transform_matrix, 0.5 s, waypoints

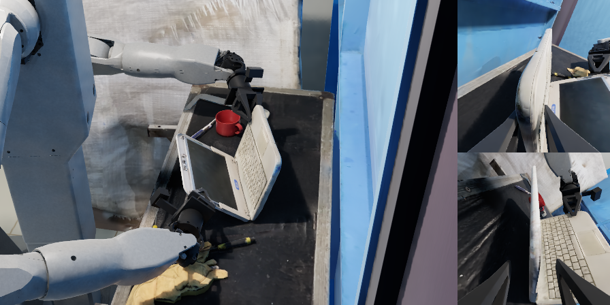R 384 -142 96, 19 96 -20, 58 6 82, 50. L 545 121 147, 23 -95 -22, -93 -28 25, 27. Camera 384 -1293 1139, 5 79 -62, 100 -7 0
right matrix: -0.796 0.575 0.186 0.384 0.266 0.056 0.962 -0.142 0.543 0.816 -0.197 0.096; gripper: 0.050
left matrix: 0.296 -0.927 0.231 0.545 -0.149 -0.284 -0.947 0.121 0.943 0.246 -0.223 0.147; gripper: 0.027

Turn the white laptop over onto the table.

right matrix: -0.799 0.572 0.183 0.385 0.261 0.056 0.964 -0.123 0.541 0.818 -0.195 0.094
left matrix: 0.296 -0.928 0.227 0.545 -0.148 -0.280 -0.949 0.120 0.944 0.247 -0.221 0.148; gripper: 0.028
